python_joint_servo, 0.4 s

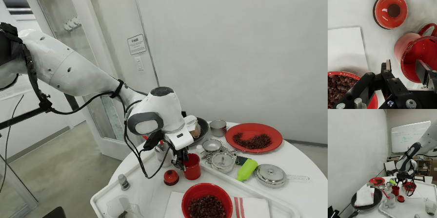R joints 24 38 -30 -113 43 148 33, 623 -55 108, 12 6 -99, 92 37 13, 40. Camera 297 -453 578, 55 74 -38, 72 -65 -24
arm.servo_j([0.419, 0.667, -0.519, -1.973, 0.755, 2.578, 0.571])
arm.gripper.move(0.040)

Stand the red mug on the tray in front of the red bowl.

arm.servo_j([0.420, 0.669, -0.520, -1.966, 0.735, 2.577, 0.564])
